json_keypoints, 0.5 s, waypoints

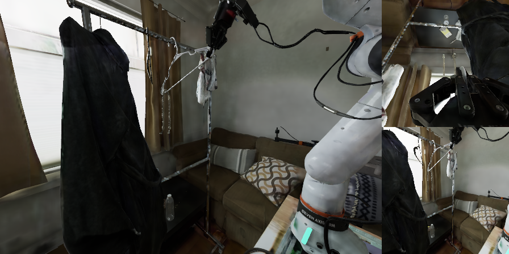R 391 216 1063, 48 9 -87, -18 98 0, 6. Camera -32 646 862, 78 -60 -19, -61 -79 0
{"arm": {"points": [332.6, 205.5, 1167.9, 392.9, 203.1, 1063.4, 388.2, 228.5, 1063.3]}}

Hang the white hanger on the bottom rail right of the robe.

{"arm": {"points": [333.5, 205.2, 1168.8, 394.0, 205.9, 1064.7, 390.4, 225.6, 1064.6]}}
